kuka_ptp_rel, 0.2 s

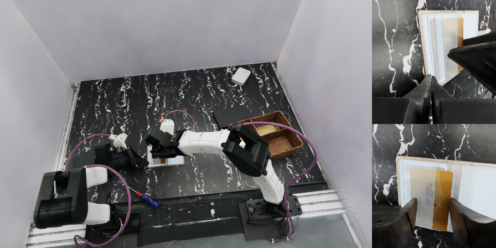R joints 60 120 83 -22 17 56, 271 114 26, 50 28 -82, 7 -96 -28, 44. L joints 0 81 16 17 42 -24, 242 183 17, 50 -67 -55, -8 -67 74, 0. Camera -143 26 891, 54 -4 -84, -10 -99 -2

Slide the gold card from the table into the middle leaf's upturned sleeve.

R: PTP_REL {A1 0.07, A2 0.02, A3 0.01, A4 0.01, A5 0.02, A6 0.05}
R: GRIP(44.5)
